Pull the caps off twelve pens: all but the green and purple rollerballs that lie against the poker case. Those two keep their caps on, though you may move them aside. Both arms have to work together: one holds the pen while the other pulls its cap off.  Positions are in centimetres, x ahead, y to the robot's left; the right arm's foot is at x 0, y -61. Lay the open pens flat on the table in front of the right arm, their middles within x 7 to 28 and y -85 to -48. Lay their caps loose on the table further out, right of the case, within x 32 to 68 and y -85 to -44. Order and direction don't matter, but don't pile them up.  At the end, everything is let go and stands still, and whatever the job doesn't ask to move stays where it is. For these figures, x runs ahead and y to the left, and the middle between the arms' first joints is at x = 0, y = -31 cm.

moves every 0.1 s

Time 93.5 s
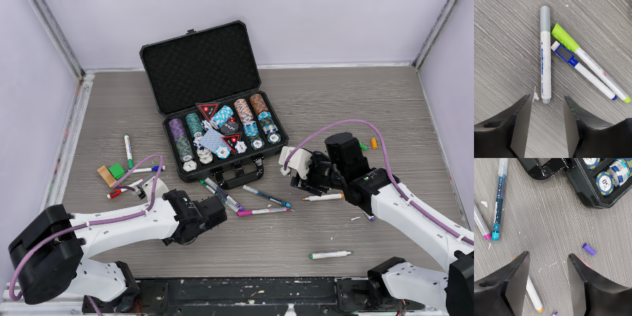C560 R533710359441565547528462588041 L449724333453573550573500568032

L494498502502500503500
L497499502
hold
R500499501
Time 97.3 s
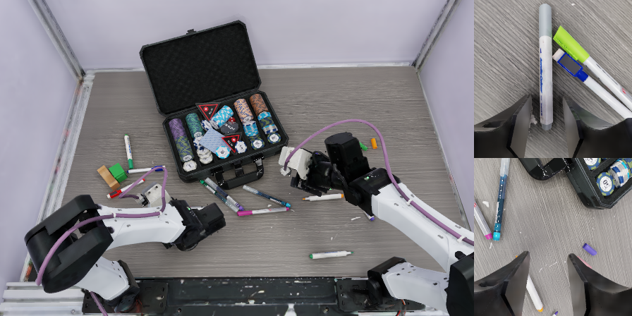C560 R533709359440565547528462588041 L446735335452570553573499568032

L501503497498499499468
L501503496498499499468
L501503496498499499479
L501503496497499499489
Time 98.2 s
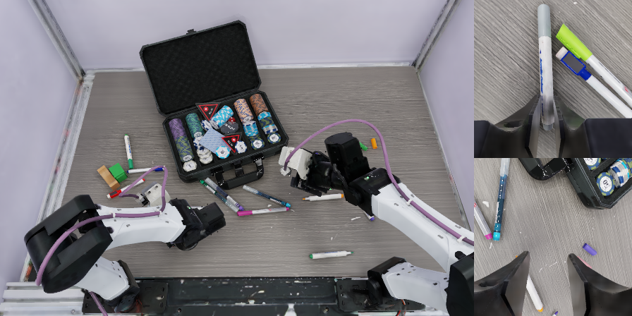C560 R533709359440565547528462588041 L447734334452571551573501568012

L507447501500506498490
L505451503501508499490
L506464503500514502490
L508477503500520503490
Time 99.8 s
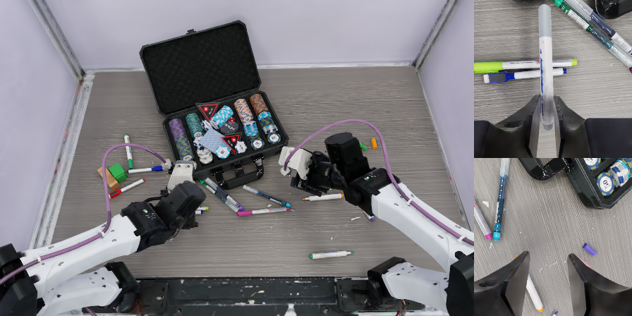C560 R533709359440565547528462588041 L463721341510575565599495490012

L533484514505532493490
L533483514505532492490
L534484513505532492490
L534484513505532492490
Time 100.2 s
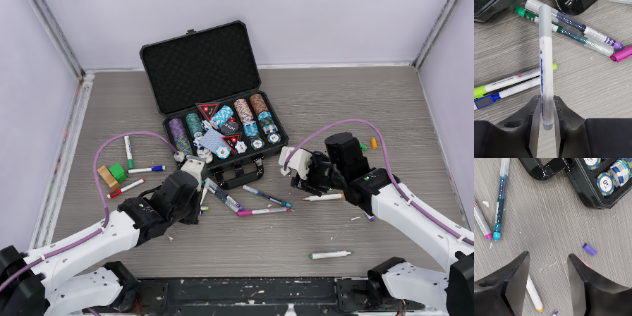C560 R533709359440565547528462588041 L468722343529576558593492464012

L535482513505533492490
L536478515506533491490
L538473517506533490490
L540469519507533489490
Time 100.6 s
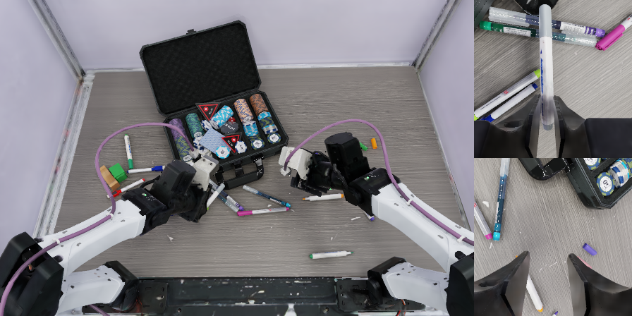C560 R533709359440565547528462588041 L473724344544578544580488442012

L539469518507533488490
L537471516507533489490
L536472515507532489490
L535473514506532490490
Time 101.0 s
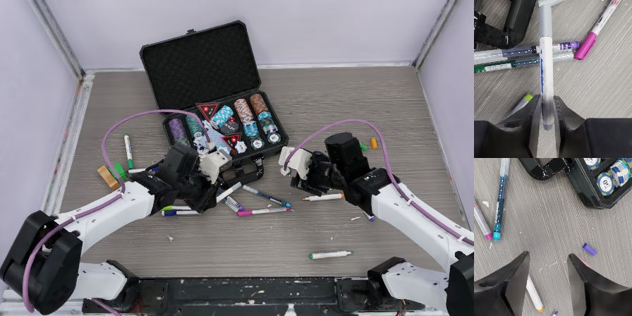C560 R533709359440565547528462588041 L480722348558576530561484422012

L533474512505532491490
L530477509503533492490
R494501497501497499505 L529478507502533492490
R488502493503493499505 L527479505501533492490
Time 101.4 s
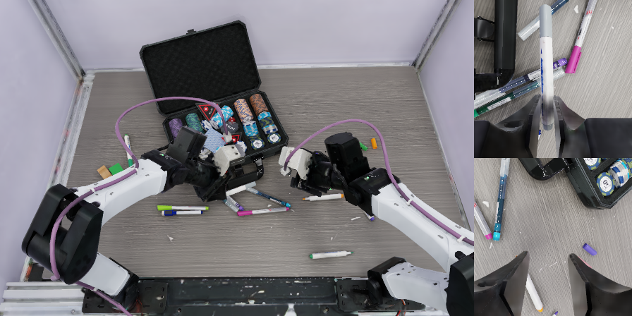C560 R533709359440565546527462589043 L487720352566574512537481409012

R479502488504488499508 L526480503501531493490
R473503484506483499505 L524480502501530493490
R470505482507481499505 L520481499501526493490
R470507482507481499500 L518481498500523494490
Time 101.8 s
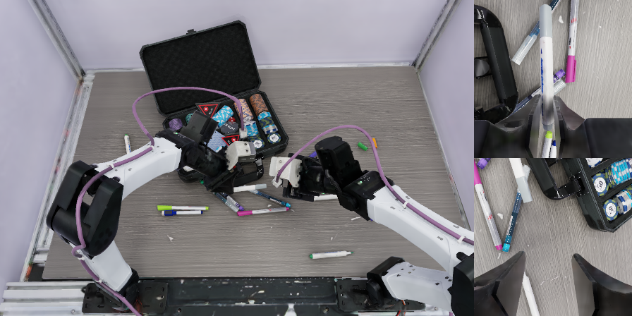C560 R525708355434563541514457589050 L492720354568573494514480403012

R471513484505483499500 L513482495500516494490
R474517487503486499500 L511482495500511494490
R479520490502489498500 L509482494500507494490
R483521494501493499500 L509482496501505494490
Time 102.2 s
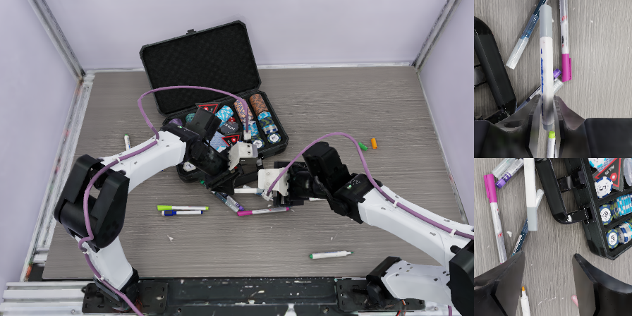C560 R518709353430562535503453588051 L492720353567573487505479402012

R487520497500495499500 L510482498501504494490
R489519499500497499500 L511481500501503494490
R491519499 L510483500501502494490
R493515498 L507487500501502496490
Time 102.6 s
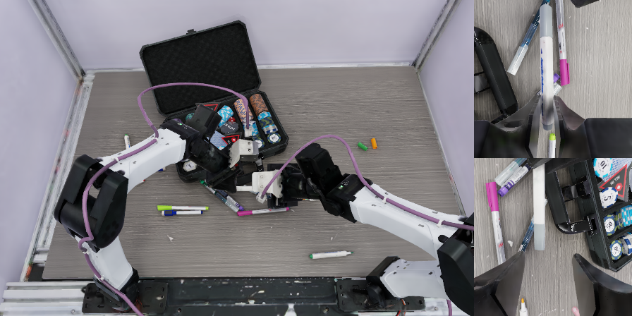C560 R514712353429562533500453588051 L494717354569571486502479402012

R494515498 L503493498
R495516499 L501495499
R494517499 L501496500
R497516499 L500496501
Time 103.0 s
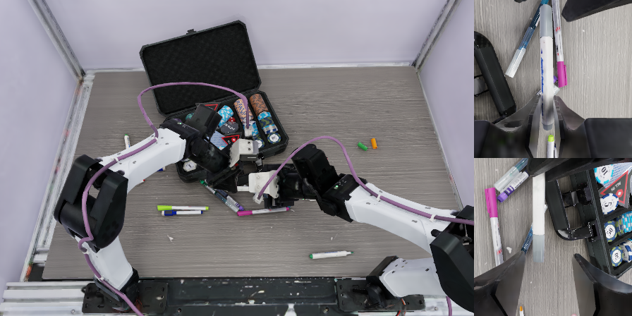C560 R512713354428561533499452588051 L494716353570570485501478402012

R499514498 L500497501
R500511498 L500497501
R501511497
R501512497
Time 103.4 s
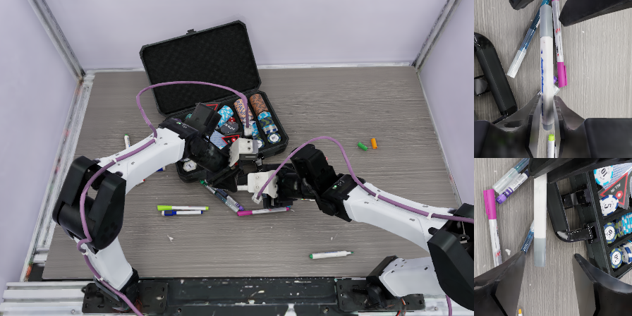C560 R512713354428561533499452588051 L495715354570570486501479402012

R502512497
R502512497
R503510497
R501505498
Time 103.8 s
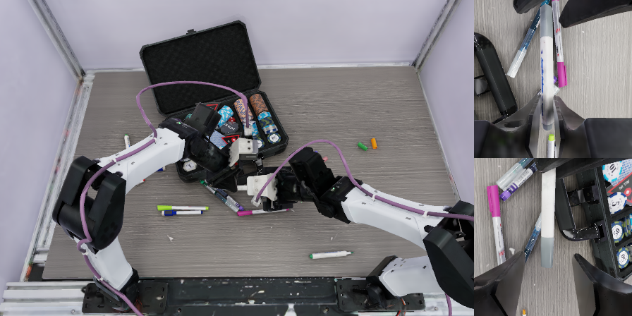C560 R512716353429563533499453588051 L495715354570570486501479402012

hold
hold
hold
hold
hold
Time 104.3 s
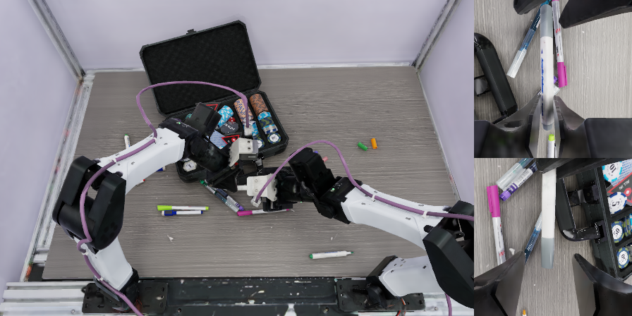C560 R512716353429562533499452588051 L495715354570570486501479402012

R500500499499500500460
R501500500499500500460
R500500500499500500460
R500500500500500500487
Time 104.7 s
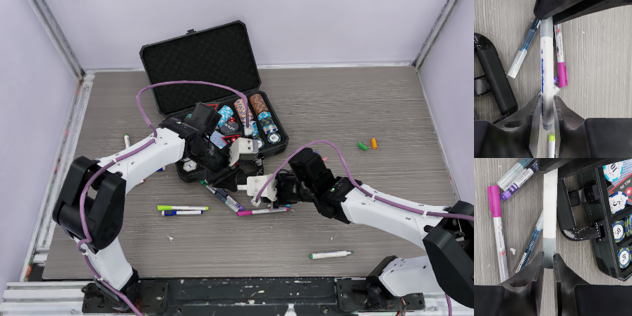C560 R512716353429563533499453588011 L495715354570570486501479402012

R500500500500500500490
R500500500500500500490
R500500500500500500490
R504503501499501499490 L497504499500499502490
R508505501499502497490 L494506499499498503490
R513508501499504496490 L490508499499497505490
R519511501498505494490 L487510498498497506490
R527513501498505493490 L484511498498496508490
R535515501497506492490 L482513497497496509490
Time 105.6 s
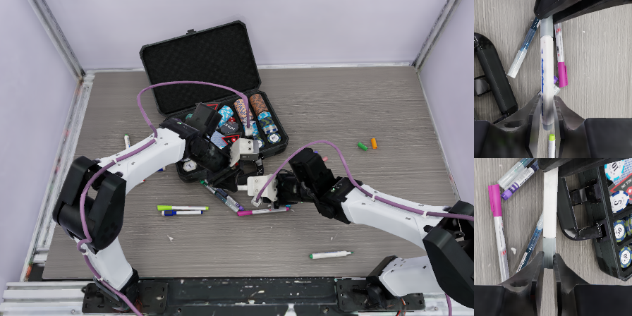C560 R512717353429563533499453588011 L495715354570570486501480402012

R544517501497507491490 L480514496497496509490
R551519500497507489490 L478515496496495511490
R542513499499504490490 L480513496496495509490
R532506498500501493490 L483512497497496507490
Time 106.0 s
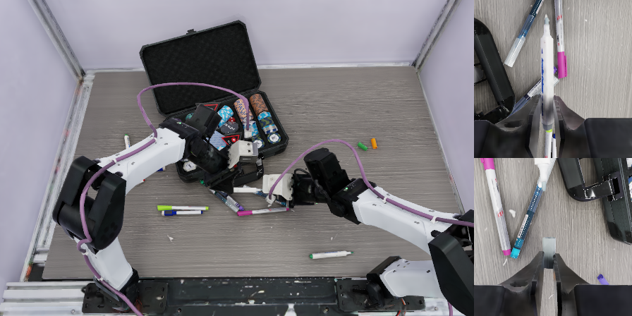C560 R525721354437569536504456590011 L492717353565574486504478402012

R535503501500501495490 L499511491499496505490
R542503503498502497490 L514511485501496503490
R533502501 L515510486501497502490
R530501503496500500490 L525507485503497500490
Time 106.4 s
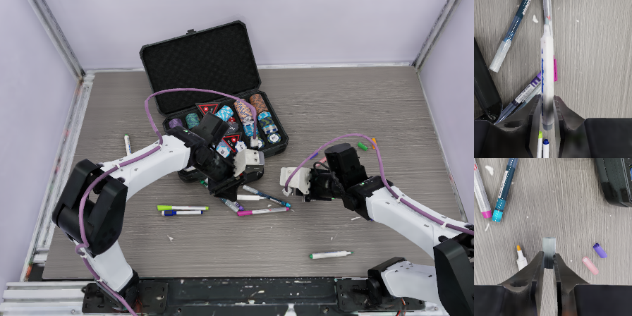C560 R538722358443571541510457590011 L495718348563576486503479402012

R529502505495500501490 L529507489504495499490
R534501510493502502490 L535508487505493498490
R528499510495502502490 L530507490504494498490
R523495514495501504490 L530506492504493498490
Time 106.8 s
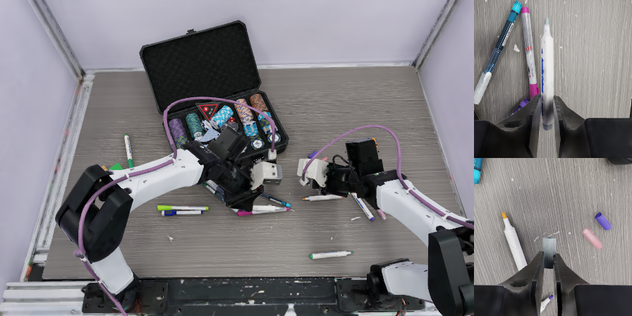C560 R549724361446574541518463591011 L505720341564576487502482402012

R523494516496502505490 L530505495505492498490
R529494522494505506490 L533507492505492498490
R524494518496504505490 L528508492504494498490
R522493517496503505490 L526509494503493498490
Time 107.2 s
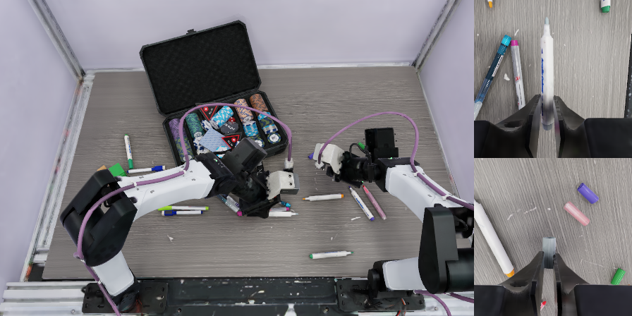C560 R559725368448574542528468591011 L515719337566575491502487401012

R523494517495504506490 L525511496503493499490
R528494521494506507490 L527513495503493499490
R534494524494508507490 L532515491503494499490
R533494522494507508490 L534514491504494499490
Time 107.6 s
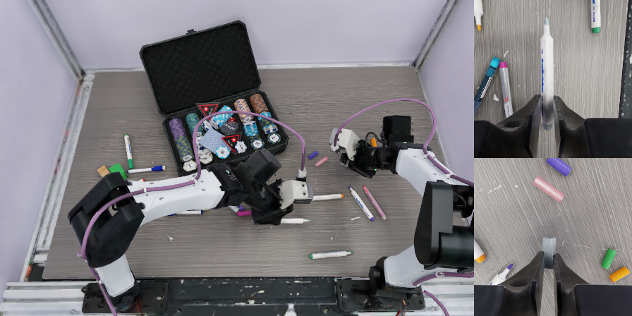C560 R568725374449575543537474589011 L521720333567574493502489401012

R529494521495507508490 L534510495504493498490
R529495521495507509490 L536507497505493497490
R529495520494508509490 L539503499506492495490
R529494520494508510490 L539503500506493495490
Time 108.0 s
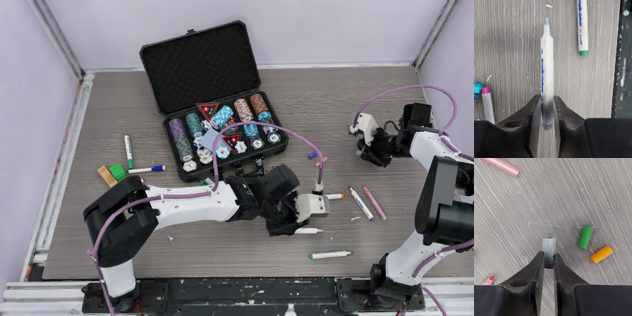C560 R580725382451575545548481585011 L529723327566575496502492400012

R530494521494509510490 L539505499505493495490
R530494520494510511490 L538506499505493495490
R528495518494510511490 L536507499505493495490
R528498518494510512490 L533511499505493495490
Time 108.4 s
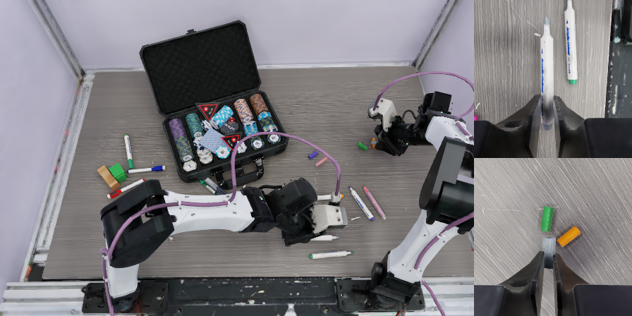C560 R593725391453574547560488579011 L540725322567574499502497400012

R525501516495510512490 L530513501504493495490
R522502515495509512490 L527514504504493495490
R514506509496507510490 L521515507503493496490
R507507506498504508490 L517513509502494495490
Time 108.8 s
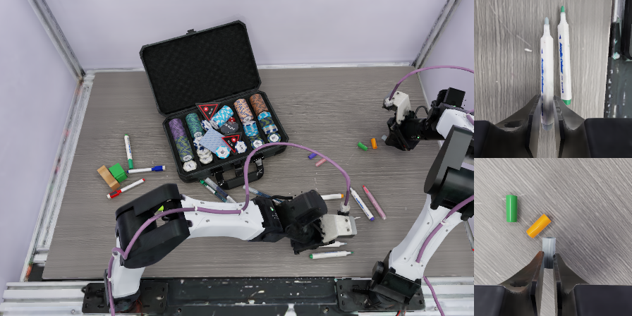C560 R602728396453574549568494574011 L544729320567574501503499400012

R501508503499502507490 L514512510502494495490
R500506504500501506490 L512511510502495495490
R501503505501501505490 L510510509501495496490
R501502504502501505490 L507511507501495497490
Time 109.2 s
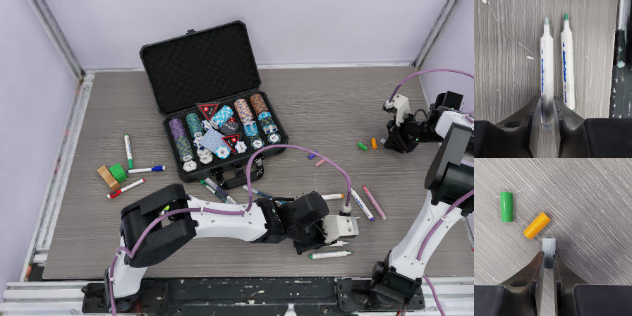C560 R602733396452574548569498572011 L546731321569572503504500400012

R500501504502500504490 L505513507501495498490
R500502503502500504490 L505514507501495498490
R498505501501500504490 L504516506500495498490
R498506500501499505490 L503517506500495499490
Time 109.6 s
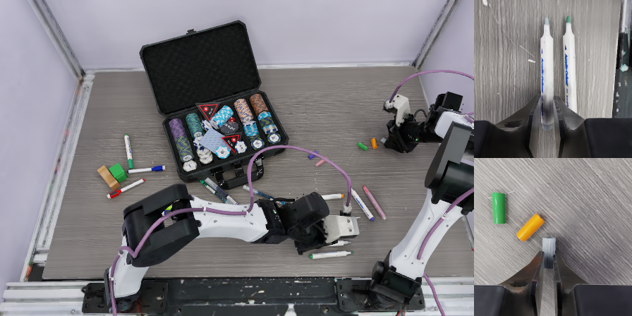C560 R603734398453573549570497572011 L547732321570572503504500400012

R497504499501499505490 L502515505500496499490
R497502497500499505490 L501513505500496499490
R497500497500499504490 L501512505500496499490
R496499497500499504490 L501511505500496499490
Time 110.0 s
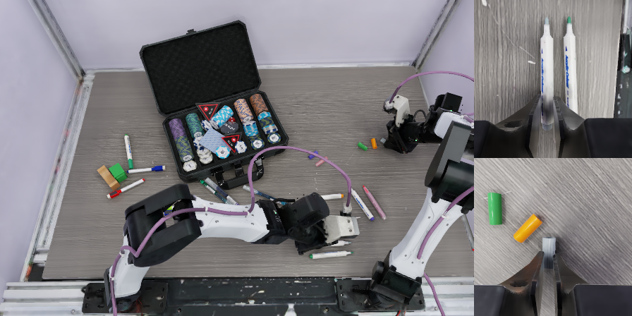C560 R603735398453573549570497572011 L548732321570571503504500400012

R496499497500499504490 L500512505500496499490
R496499497500499504490 L499511504500496499490
R497499497500499504490 L499508503500497500490
R497500497500500503490 L501502503
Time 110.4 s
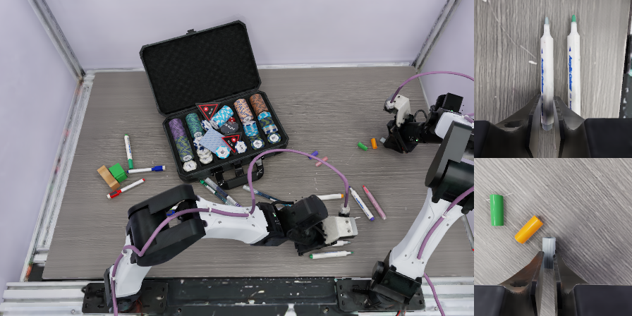C560 R603735398451572550570498572011 L548735322571571505507500400012

R498501497 L500501502
R497502497 L499501501
R498501498
R499501498
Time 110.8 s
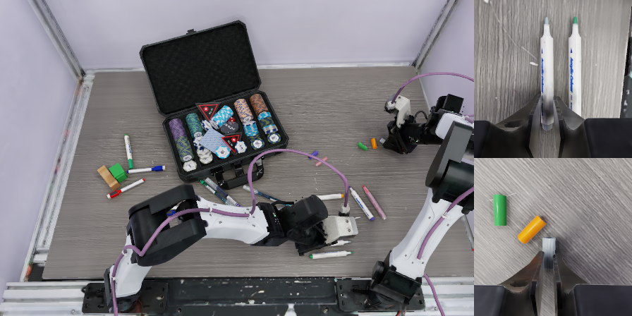C560 R602735397450571550570499572011 L548735322571570505507500400012

hold
hold
hold
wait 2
R500499500500500500514 L499501500500500501514
